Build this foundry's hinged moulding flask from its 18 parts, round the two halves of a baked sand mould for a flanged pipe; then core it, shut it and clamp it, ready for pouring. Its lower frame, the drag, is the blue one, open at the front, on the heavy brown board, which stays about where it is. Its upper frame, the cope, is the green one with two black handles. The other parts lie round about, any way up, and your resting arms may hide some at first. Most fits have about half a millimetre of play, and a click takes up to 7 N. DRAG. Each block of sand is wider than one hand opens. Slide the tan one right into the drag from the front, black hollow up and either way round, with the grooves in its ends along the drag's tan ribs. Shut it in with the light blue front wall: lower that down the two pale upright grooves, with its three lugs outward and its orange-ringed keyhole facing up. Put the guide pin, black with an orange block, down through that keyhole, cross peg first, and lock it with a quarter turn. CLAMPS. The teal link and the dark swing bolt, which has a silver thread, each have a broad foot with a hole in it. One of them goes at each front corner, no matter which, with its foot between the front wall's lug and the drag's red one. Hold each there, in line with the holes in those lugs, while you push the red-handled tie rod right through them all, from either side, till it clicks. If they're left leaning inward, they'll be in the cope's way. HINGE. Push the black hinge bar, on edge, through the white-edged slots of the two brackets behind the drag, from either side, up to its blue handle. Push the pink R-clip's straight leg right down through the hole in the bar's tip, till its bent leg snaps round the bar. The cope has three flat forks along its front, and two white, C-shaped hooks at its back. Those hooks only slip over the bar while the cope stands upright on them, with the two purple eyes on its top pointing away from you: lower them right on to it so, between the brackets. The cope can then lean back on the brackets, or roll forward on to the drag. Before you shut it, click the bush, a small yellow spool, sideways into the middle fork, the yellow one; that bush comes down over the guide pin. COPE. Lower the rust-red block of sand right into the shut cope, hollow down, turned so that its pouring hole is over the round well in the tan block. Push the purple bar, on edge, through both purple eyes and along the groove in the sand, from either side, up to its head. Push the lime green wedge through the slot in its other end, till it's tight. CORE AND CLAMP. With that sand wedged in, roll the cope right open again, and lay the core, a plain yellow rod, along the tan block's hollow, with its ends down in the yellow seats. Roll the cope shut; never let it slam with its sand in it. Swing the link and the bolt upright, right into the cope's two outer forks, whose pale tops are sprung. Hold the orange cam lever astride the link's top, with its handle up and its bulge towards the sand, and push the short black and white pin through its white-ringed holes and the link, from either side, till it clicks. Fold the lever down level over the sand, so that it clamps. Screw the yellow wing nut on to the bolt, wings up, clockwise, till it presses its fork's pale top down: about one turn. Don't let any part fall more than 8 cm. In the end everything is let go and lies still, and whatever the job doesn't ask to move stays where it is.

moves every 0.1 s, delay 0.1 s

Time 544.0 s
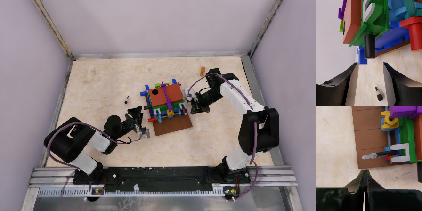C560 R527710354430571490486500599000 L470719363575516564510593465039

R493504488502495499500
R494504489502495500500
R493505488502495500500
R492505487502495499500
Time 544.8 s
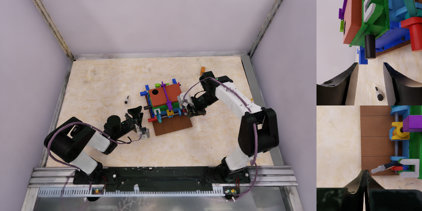C560 R524711350432572486479499598000 L470719363575516564510593465039

R498502492
R498502492
R498502492
R498501493
R499500497
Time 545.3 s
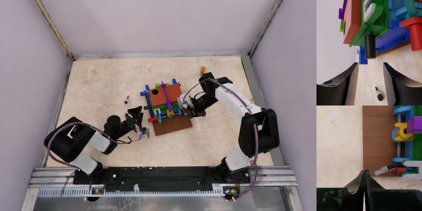C560 R523712348432572485478499597000 L470719363575516564510593465039

hold
hold
hold
hold
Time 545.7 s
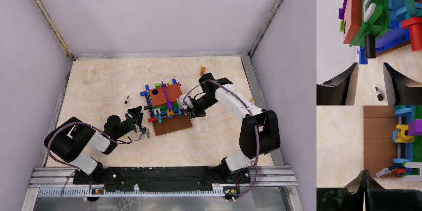C560 R523712348432572485477498597000 L470719363575516564510593465039

R498500505
R496500510
R495498516
R494496521
R494494524
R495492522
R495492521
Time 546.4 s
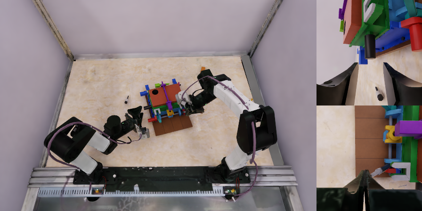C560 R521711354432572487477496597000 L470719363575516564510593465039

R496493519
R496496517497500499500
R497497516497500499500
R498499514497500499500
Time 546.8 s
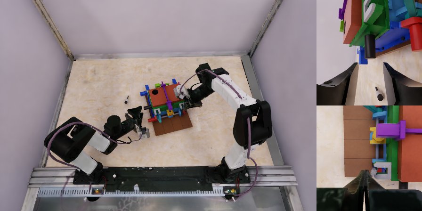C560 R519708360432572488477495597000 L470719363575516564510593465039

R498499514497500499500
R499500512497500499500
R499501511497500499500
R499501509497500499500
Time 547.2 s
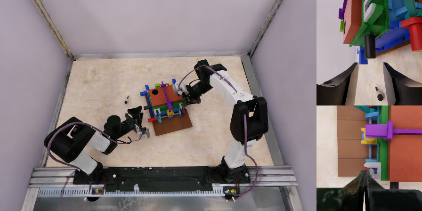C560 R518708364432572488477495597000 L470719363575516564510593465039

R499501509497500499500
R500501507497500499500
R501502505497500500500
R501502503497500500500
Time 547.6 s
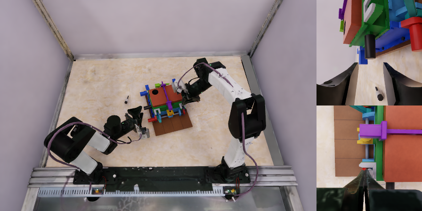C560 R518708366432572487477496597000 L470719363575516564510593465039

R501501503
R501498497
R502494492
R503491487
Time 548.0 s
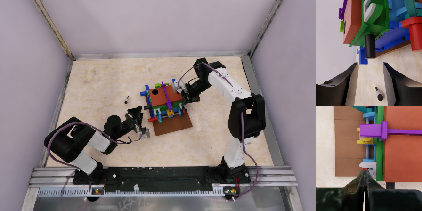C560 R518708366432572486476496597000 L470719363575516564510593465039

R505488482
R505488484
R504490486
R503493491
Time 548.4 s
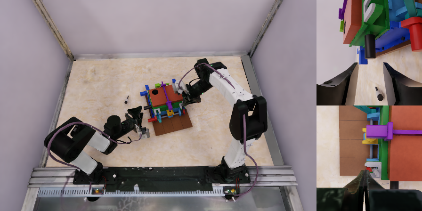C560 R519706363432572486476496597000 L470719363575516564510593465039

R502498492
R502498493
R502498493
R502497494
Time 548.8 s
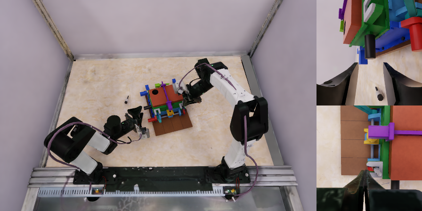C560 R519705362432572486476497597000 L470719363575516564510593465039

R501497496
R500497497
R499498499
hold
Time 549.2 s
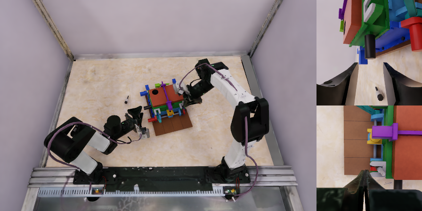C560 R519705361432572485476497597000 L470719363575516564510593465039

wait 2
R487490491
R474479481
R464478473
R459481470
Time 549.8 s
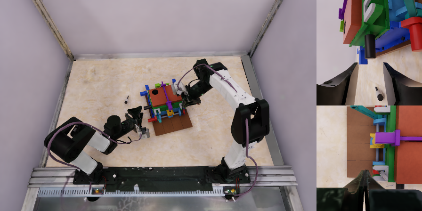C560 R516702357432572484475498597000 L470719363575516564510593465039

R467491478
R469506486500505499500
R469517490501505499500
R471520493502505499500
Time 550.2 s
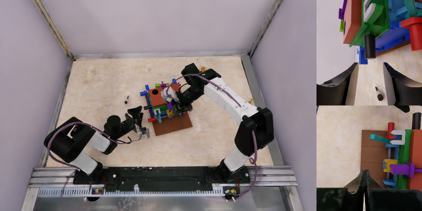C560 R506699346432571481473501596000 L470719363575516564510593465039

R471521496504504500500
R474518502506505501500
R476517505507505501500
R481511508507504501500
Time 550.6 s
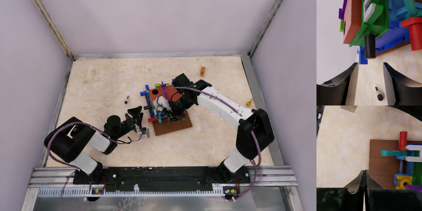C560 R499706339434572479474504596000 L470719363575516564510593465039

R483509511507504502500
R486508511507503502500
R487510509506503502500
R487509507506502501500
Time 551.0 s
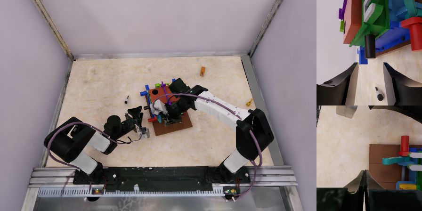C560 R496710338433572480475503597000 L470719363575516564510593465039

R487507508506502501500
R488506509506502501500
R488507509506502501500
R489508508505502501500
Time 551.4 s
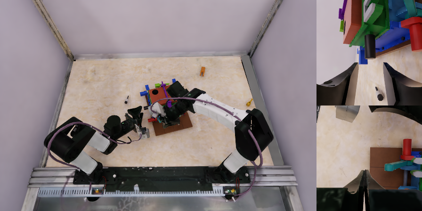C560 R494712337433572481475503597000 L470719363575516564510593465039

R490507508505502501500
R491504509505502501500
R492503511505502501500
R493502511505502501500
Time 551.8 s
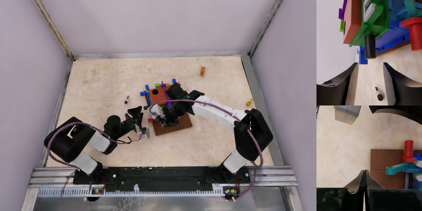C560 R493714337433572482476502597000 L470719363575516564510593465039

R493502510505502501500
R494502510504501501500
R495502508504501500500
R496502506
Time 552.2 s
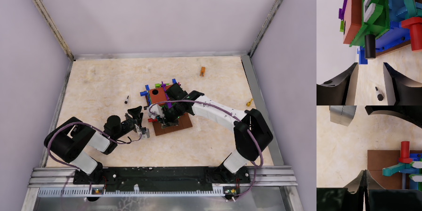C560 R492714338432572484477500597000 L470719363575516564510593465039

R497502504
R498502502
R500502501
hold
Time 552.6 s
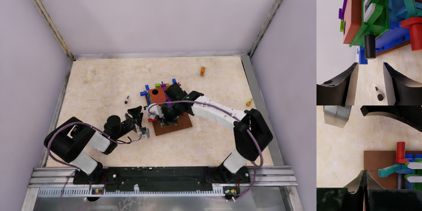C560 R491714339432572486477497597000 L470719363575516564510593465039

hold
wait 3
R498498505
R497498511
R495496516
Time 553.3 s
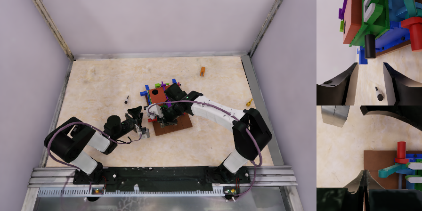C560 R491715340433573486477498597000 L470719363575516564510593465039

R496494517
R498491517
R500489517
R499489517
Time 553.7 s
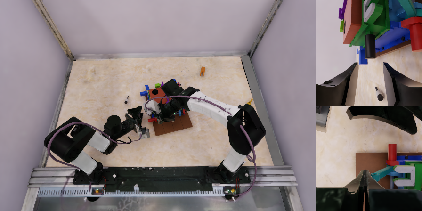C560 R489714345433573486478498598000 L470719363575516564510593465039

R499490517
R500492515
R500493514
R501494511498498501500
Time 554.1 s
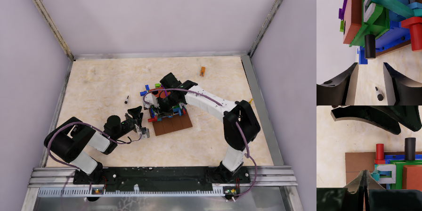C560 R487712351433573488479497598000 L470719363575516564510593465039

R500495510498498502500
R500495507498497502500
R500496506498497502500
R499495506499497502500
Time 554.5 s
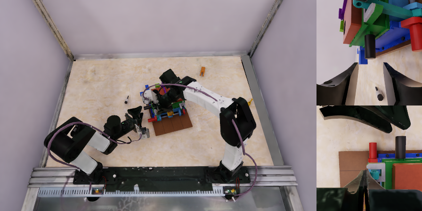C560 R487711355433574487479498598000 L470719363575516564510593465039

R499495506499497502500
R500495503499498502500
R501495501498498502500
R501495501499498503500
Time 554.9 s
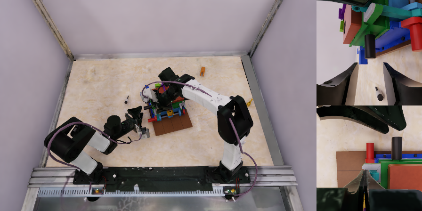C560 R486711356434574486478498598000 L470719363575516564510593465039

R501495501500498503500
R502492495500498503500
R503489490500498503500
R505486484
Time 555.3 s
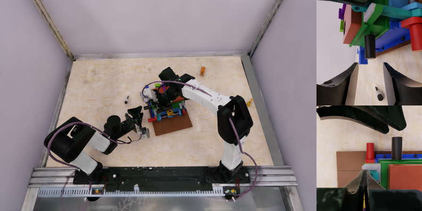C560 R486711356434574486478499598000 L470719363575516564510593465039

R506482479
R506483480
R504484485
R503490487
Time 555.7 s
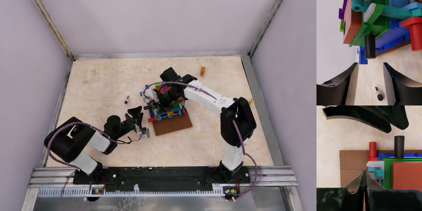C560 R487709355433573487478497597000 L470719363575516564510593465039

R502495488
R502495488
R502495488
R502495489
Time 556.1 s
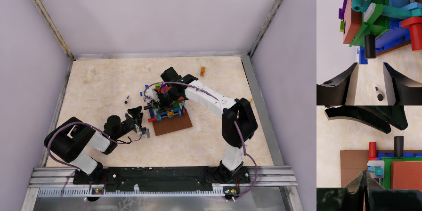C560 R488708354433573487478497597000 L470719363575516564510593465039

R501494491
R500495495
R500498498
hold
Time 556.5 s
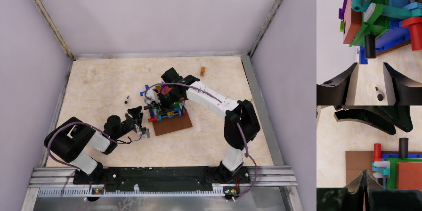C560 R488706351432572486477497597000 L470719363575516564510593465039

R500503501
R500503501
R500502501
R500502501
R500502501
R500502501
R500502501
R500502501
R514500502500504500500 L497501503497497497493
R529497502500507500500 L494502505494493493493
R539494503500509501500 L491503507492491491495
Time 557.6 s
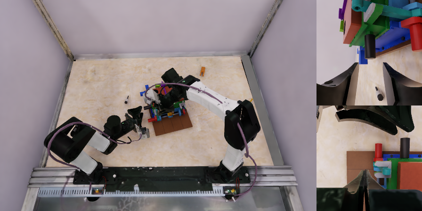C560 R489708350433572485477499597000 L469719363575516565511593465036

R545486507503511503500 L490502508491489488500
R545483507504511505500 L489500509490488487500
R542488504503509504500 L489500509491488487500
R542493503502509504500 L489500509490487486500
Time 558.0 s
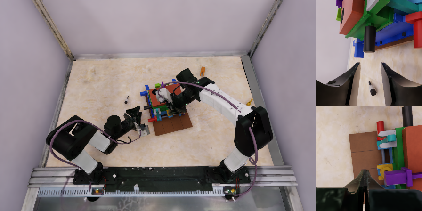C560 R503706352431572493490500599000 L467721365570516570521589459033

R543496503502508503500 L489500509490487485500
R542498501502508503500 L490500509491488486500
R543499501503508503500 L489499510491487485500
R543501501504507503500 L489499510491487485500
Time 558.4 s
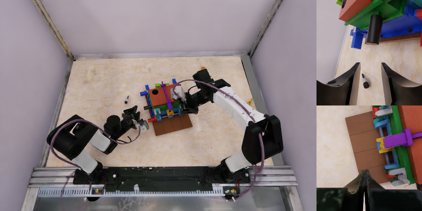C560 R518706353429570502504501600000 L463723367562516577535581454033

R541502501504506503500 L490498510491487485500
R541505501503506502500 L490497511491487485500
R541507501503506502500 L490497512491487485500
R539508499503506502500 L491497512491488486500
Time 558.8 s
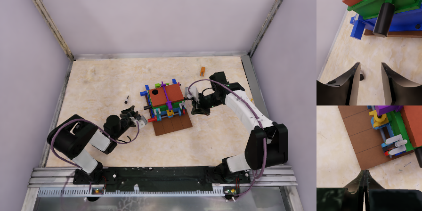C560 R529707354428569509513500599000 L461724368555517581548574452033

R540509499503506503500 L492496513491487485500
R540510499504506503500 L492495513491487485500
R538510499504505503500 L493494513492488485500
R524507499504502502500 L490495514491486484500
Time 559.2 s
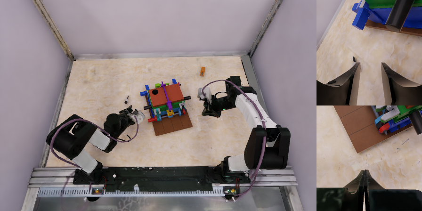C560 R543711355429568517524501597000 L458725370548519586560564452033

R510502498503498501500 L489496515490484483500
R501500498502496501500 L488497516488483481500
R499500498501497501500 L487496516488482480500
L486497515487482480500
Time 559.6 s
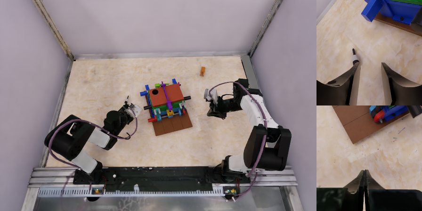C560 R547713355429567521527499596000 L454726373538523590574551456033

L486499514487482480500
L487500514486482481500
L487500514486482481500
L488499512487483482500
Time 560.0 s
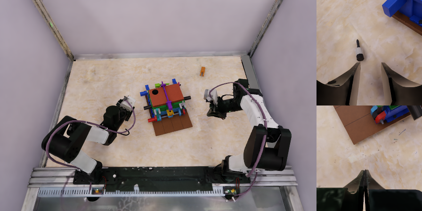C560 R547712354428567520525498597000 L450727377527529592587533464033

L489498511489484483500
L491498509491486485500
L496496507494490489500
L496495507495491490500
